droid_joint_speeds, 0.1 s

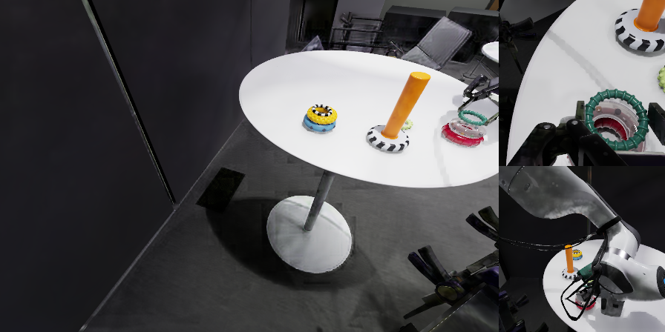R joints -34 35 -7 -105 40 99 27, 465 -208 77, 0 77 -64, 100 1 1, 64. Camera 272 544 403, 63 -30 -72, -43 -90 0

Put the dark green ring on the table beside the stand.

[0.10, -0.20, 0.09, -0.42, 0.10, 0.27, -0.02, 0.73]
